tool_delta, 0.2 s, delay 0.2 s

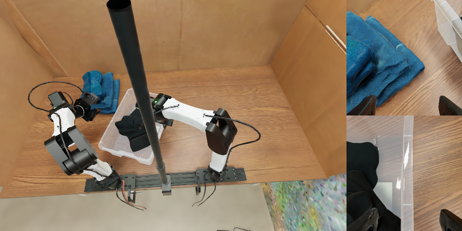R -53 758 452, 8 91 41, 96 4 -27, 59. L -416 751 517, 27 67 69, 79 26 -56, 59. Camera 926, -1 85 52, 100 1 0

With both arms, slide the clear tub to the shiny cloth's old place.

R509497497501506502501 L509553491500495468501
